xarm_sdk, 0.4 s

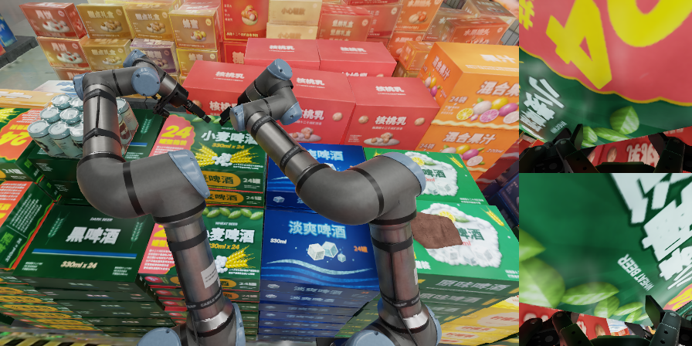R 748 142 1234, 17 60 -78, -73 61 31, 85. L 757 233 1239, 11 -62 -78, 80 52 -30, 85. Camera -88 29 1857, 67 -1 -74, 1 -100 2
right.set_servo_cartesian([748.4, 142.1, 1234.0, 158.3, 32.8, -142.2])
right.set_gripper_position(822)
left.set_servo_cartesian([757.4, 233.2, 1239.2, -158.8, 33.3, 135.2])
left.set_gripper_position(824)

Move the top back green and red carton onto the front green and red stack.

right.set_servo_cartesian([718.3, 144.5, 1234.6, 158.1, 32.7, -142.2])
right.set_gripper_position(820)
left.set_servo_cartesian([725.0, 235.9, 1237.2, -158.6, 32.9, 135.3])
